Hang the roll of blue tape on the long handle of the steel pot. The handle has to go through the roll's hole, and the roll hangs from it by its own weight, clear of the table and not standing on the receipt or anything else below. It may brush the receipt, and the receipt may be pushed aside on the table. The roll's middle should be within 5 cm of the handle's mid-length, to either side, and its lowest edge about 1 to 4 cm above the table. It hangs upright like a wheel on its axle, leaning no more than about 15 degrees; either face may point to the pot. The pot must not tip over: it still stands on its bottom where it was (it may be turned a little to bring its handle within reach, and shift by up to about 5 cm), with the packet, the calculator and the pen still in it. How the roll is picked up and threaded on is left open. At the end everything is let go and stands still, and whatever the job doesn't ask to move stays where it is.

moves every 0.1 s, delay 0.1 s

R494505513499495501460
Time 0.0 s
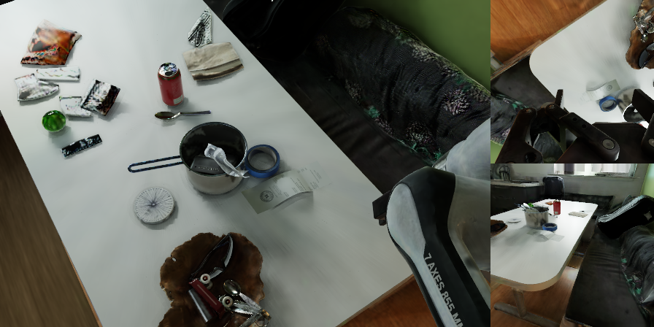C555 R565685346488597521401489497088e559611213

R489510526499490503460
R484514539498486504460
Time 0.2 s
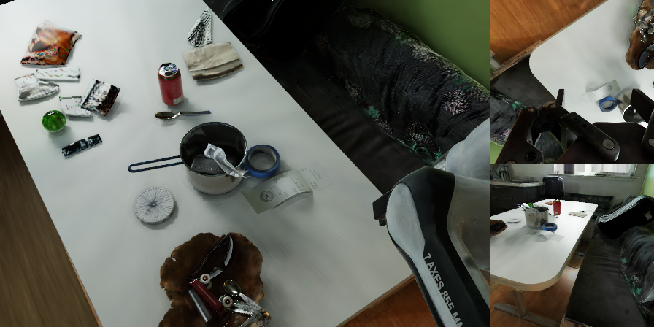C555 R564685347488597521401489495081e560610214

R486511536498488505465
R486512540497488505475
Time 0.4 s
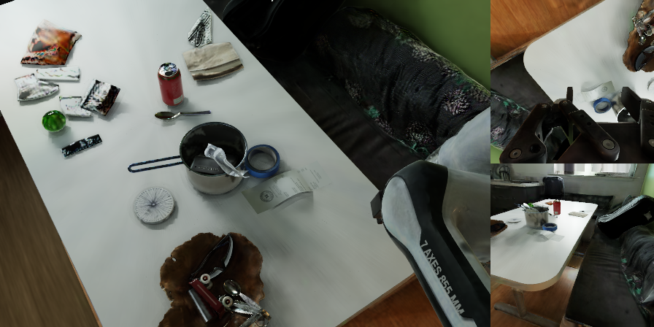C555 R561688352485597519402487487056e563606220

R485513544498486505484
R483514548499485506494
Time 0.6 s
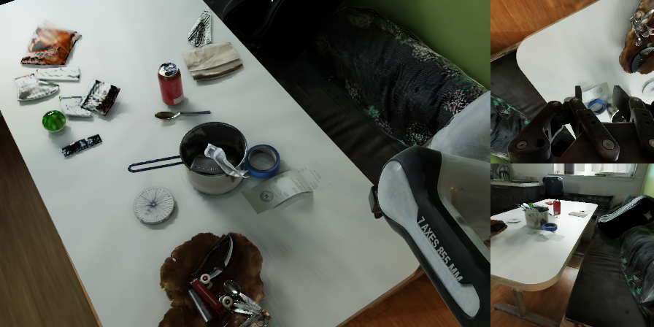C555 R560690356482597517403485482040e565603228

R486511540499488505500
R486513540499488504500
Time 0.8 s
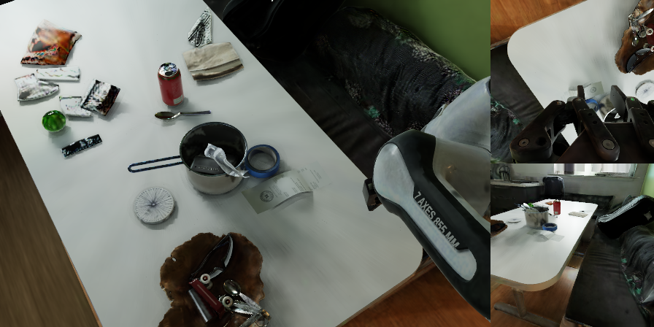C555 R557693362478597514405482475040e566600235

R485514542500486504500
R482516546501485505500
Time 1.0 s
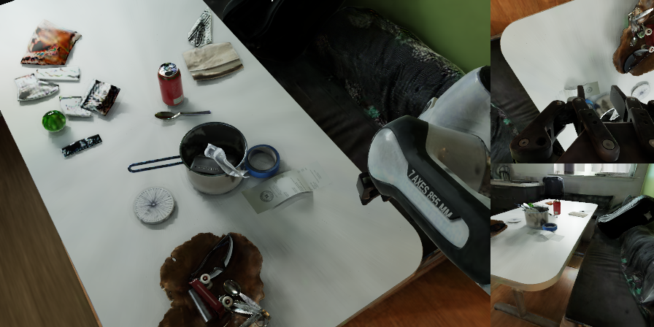C555 R555695366476596512407481469040e567598243

R487513539501488504500
R487516540501488504500
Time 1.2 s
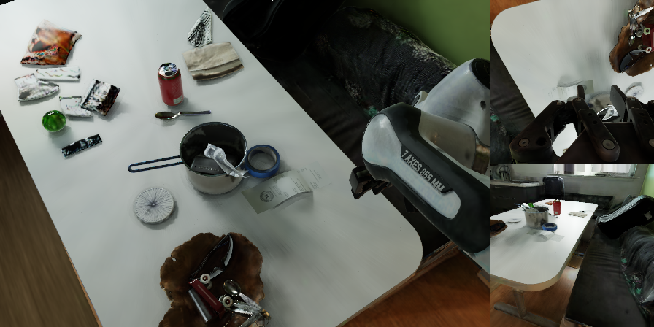C555 R552698371473596511410479463040e567596250

R485518541502486504500
R482520545503485505500
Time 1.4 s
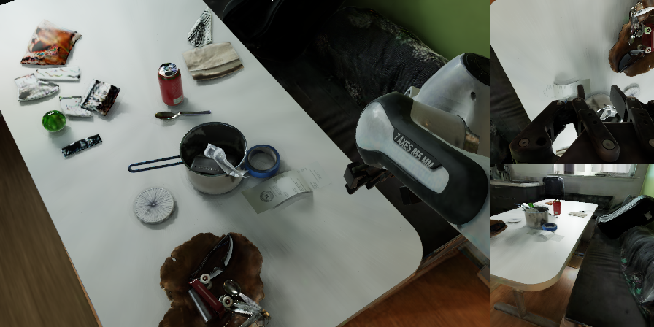C555 R550700375471595509412477457040e566595257

R486515537503488504500
R486518538503488503500
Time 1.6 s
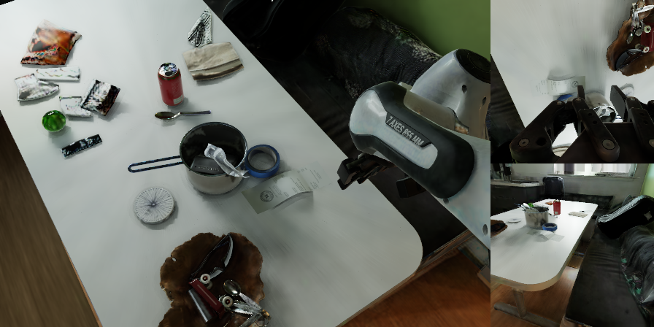C555 R547703380468594507416475451040e564595264

R484520540504486504500
R482522543505485505500
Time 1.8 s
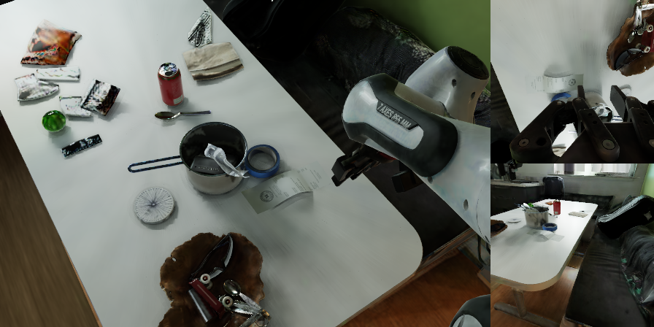C555 R546705382466594507419475447040e563595269

R481526545506484505500
R481529545507483505500
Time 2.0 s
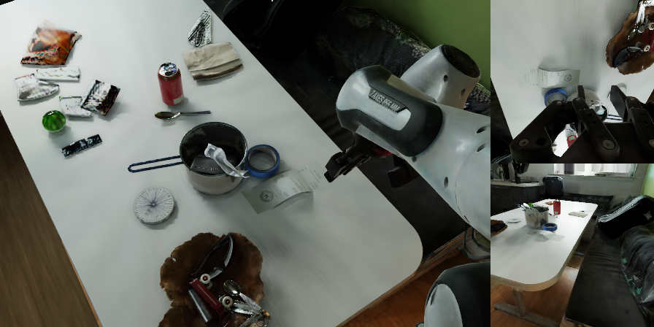C555 R542710388462592506425473439040e559596277

R481529543507483505500
R481530542507483505500
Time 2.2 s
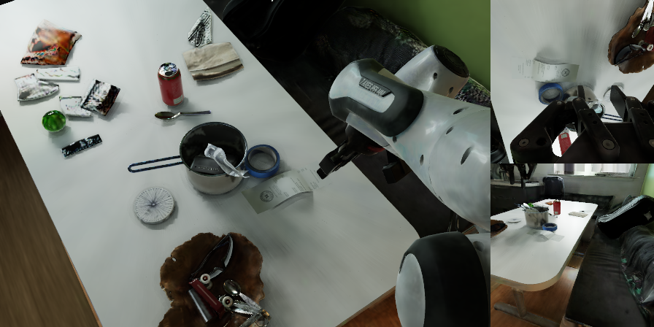C555 R539714393459591506431474432040e555598285

R480530541507483506500
R480528538507484506500
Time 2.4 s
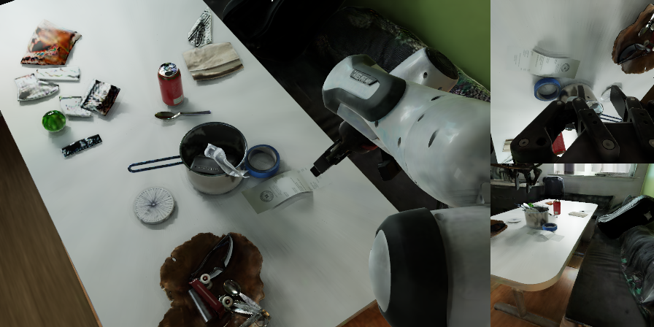C555 R536719398456590505438474426040e551600292

R479529538508484507500
R480530537509483508500
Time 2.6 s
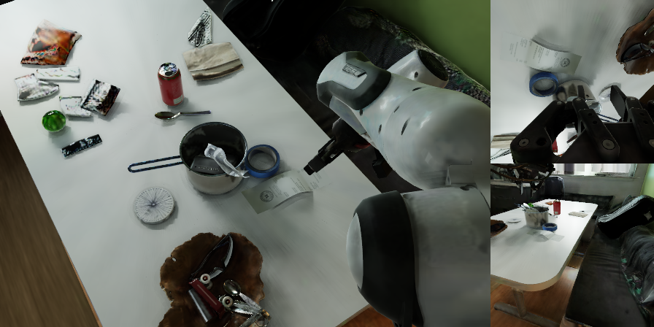C555 R533724402454589505444475421040e548603298

R482528535508485508500
R483530535509485509500
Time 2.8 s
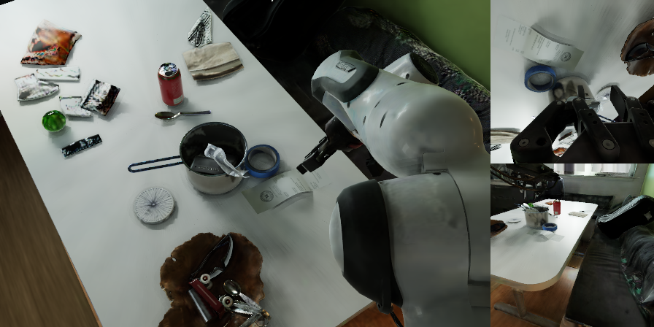C555 R530728406450587504452477415040e546607304

R482531536509484510500
R483529533509485510500
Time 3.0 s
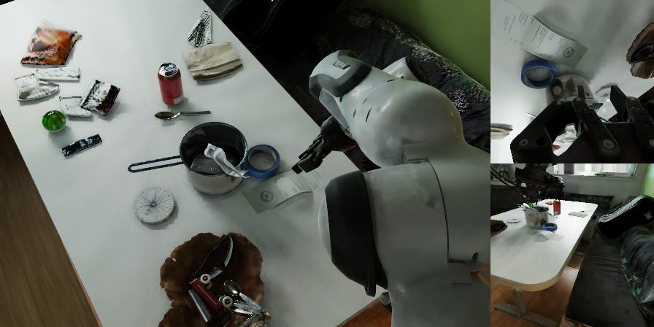C555 R527733410447585504459478411040e545611310

R483531534510485510500
R481532534511485511500
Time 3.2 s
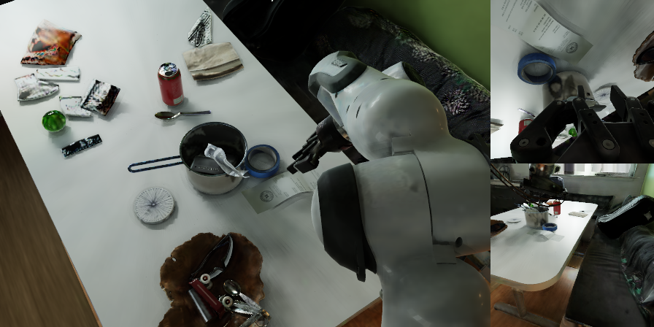C555 R525738413443582503467480408040e544615315

R482529531510487510500
R482530531511487511500
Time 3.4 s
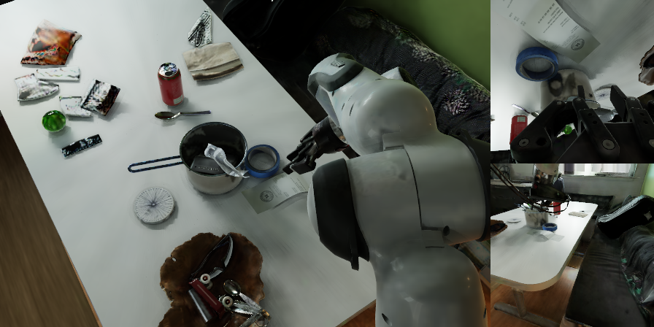C555 R522743416440580502474483405040e544620320

R482529530511487511500
R483527528511488511500
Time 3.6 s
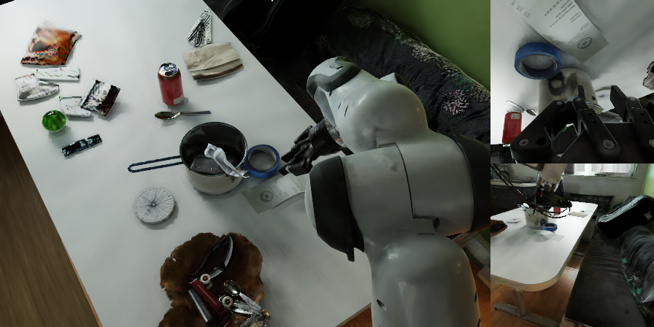C555 R519748419436577502481487403040e544625325

R488518523508491508500
R490515521507493507500
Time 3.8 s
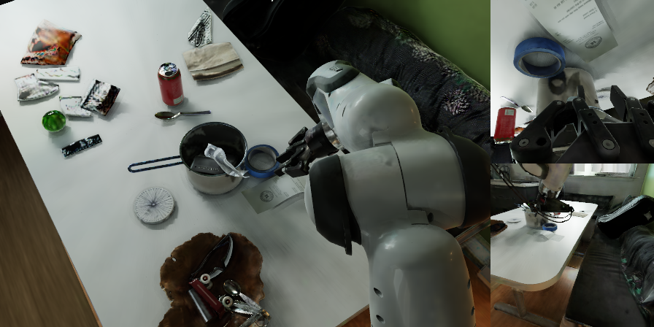C555 R517753422433575501487490401040e545630328

R491510519507493507500
R490508518507494507500
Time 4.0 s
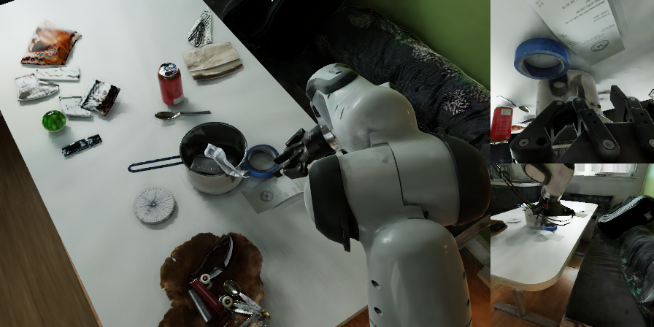C555 R516756423432573500491492401040e545633330

R492507516506495507500
R493506514506496507500
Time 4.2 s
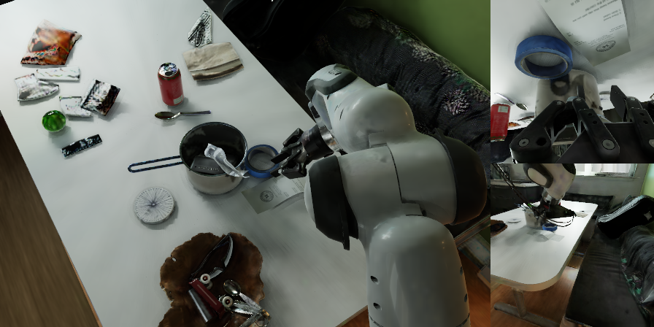C555 R515757424431572500494494400040e546635332

R494505513505496506500
R494504512505497506500
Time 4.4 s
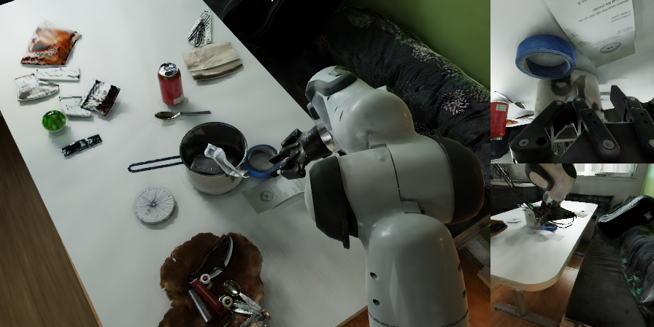C555 R514759425429571500496495400040e546637333

R494503512505497506500
R494503512505497506500
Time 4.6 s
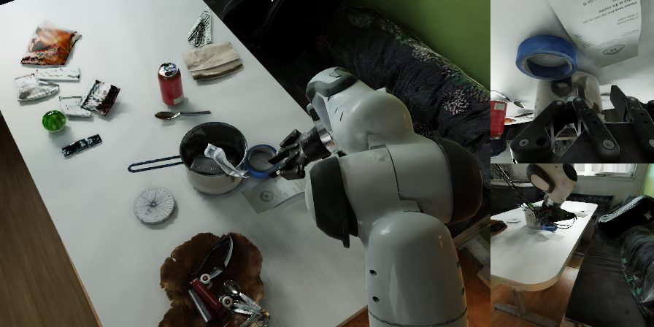C555 R514760426429570500497497400040e546639334

R496500511504498505500
R497498510503499504500
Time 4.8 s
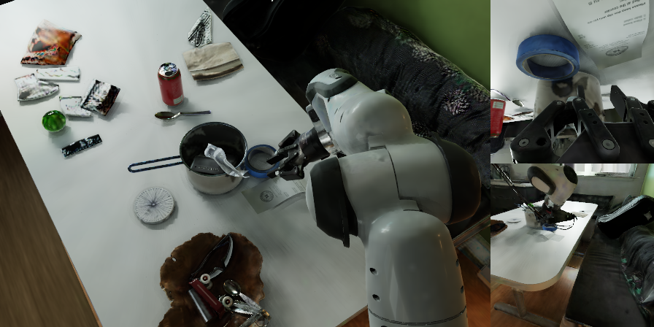C555 R513761426428569500498498400040e547640334

R498496509502499503500
R498494508502500503500
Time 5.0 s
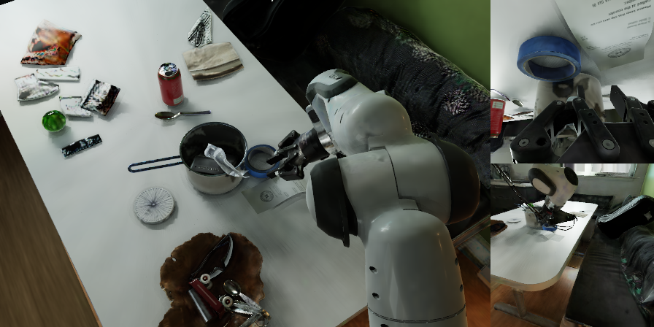C555 R513762427428569500499498400040e547641335

R498494507502500503500
R499495506502500503500
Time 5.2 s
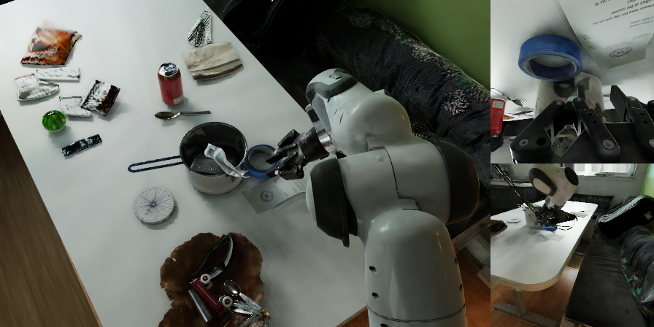C555 R513762427428569500499499400040e547641335

R499496505502500503500
R500498503
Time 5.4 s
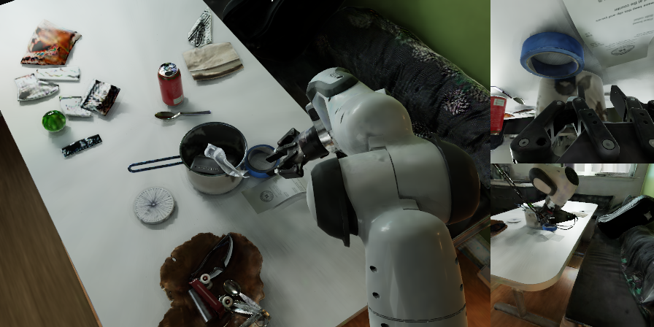C555 R513761428427568500499500400040e547641335

hold
hold
